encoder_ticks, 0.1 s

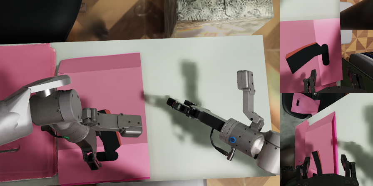R joints 19 70 -64 -129 115 0 -14, 326 -47 132, 50 71 -50, 8 -61 -79, 71. L joints -118 55 132 -130 -68 55 -36, 211 156 141, -23 -19 -96, -96 -9 25, 71. Camera 166 52 985, 21 0 -98, 1 -100 0
2267,2843,1323,580,3355,2052,1891,71,710,2677,3548,566,1280,2671,1638,71

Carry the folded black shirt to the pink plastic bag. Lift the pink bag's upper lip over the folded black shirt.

2267,2843,1323,580,3355,2052,1891,72,698,2675,3551,578,1292,2666,1613,72
